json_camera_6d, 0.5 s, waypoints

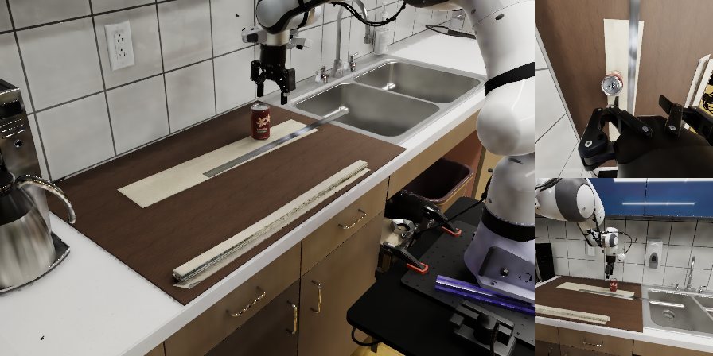R 13 -222 1477, -2 88 47, 74 33 -59, 86. Camera 881, 0 -87 -50
{"arm": {"position": [0.013, -0.222, 1.477], "rotation": [0.674, -0.337, 0.657, 0.738, 0.332, -0.587], "gripper": 0.086}}

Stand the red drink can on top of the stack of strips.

{"arm": {"position": [-0.012, -0.243, 1.517], "rotation": [0.677, -0.364, 0.639, 0.736, 0.334, -0.589], "gripper": 0.086}}
